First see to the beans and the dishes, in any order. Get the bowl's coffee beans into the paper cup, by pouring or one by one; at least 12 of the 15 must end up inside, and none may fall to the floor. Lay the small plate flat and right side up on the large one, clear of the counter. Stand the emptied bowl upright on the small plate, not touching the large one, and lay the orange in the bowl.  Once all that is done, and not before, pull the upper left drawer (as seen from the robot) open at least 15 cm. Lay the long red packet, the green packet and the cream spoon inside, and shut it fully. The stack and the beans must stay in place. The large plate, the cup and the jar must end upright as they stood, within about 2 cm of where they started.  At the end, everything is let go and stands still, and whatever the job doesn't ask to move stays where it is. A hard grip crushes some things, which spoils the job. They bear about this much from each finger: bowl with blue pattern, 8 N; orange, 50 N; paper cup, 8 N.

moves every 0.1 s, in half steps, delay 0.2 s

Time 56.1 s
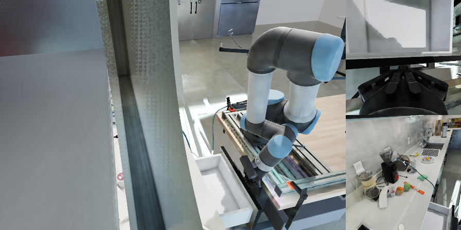C535 R581713419478595520477475594001

R502472499
R500466500
R499466498
R499472498
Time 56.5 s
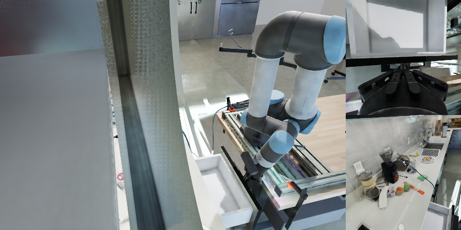C535 R582707419478595520477475594001

R501474497499500498539
R499472498499500498539
R499466498499500498538
R499466498500500500525
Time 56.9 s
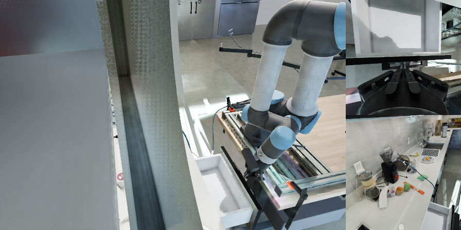C535 R582702419479596520477475594015

R498470497500500500512
R498482497
R498492497
hold
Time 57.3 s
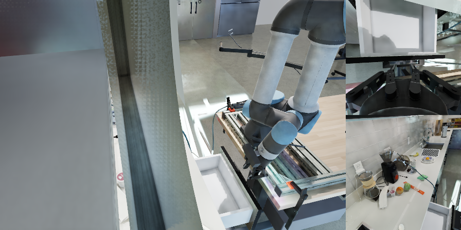C535 R582697419479596521477475594040

hold
R494498490497504499500
R477496467494510499500
R456492436490520499500
R432486406487530498500
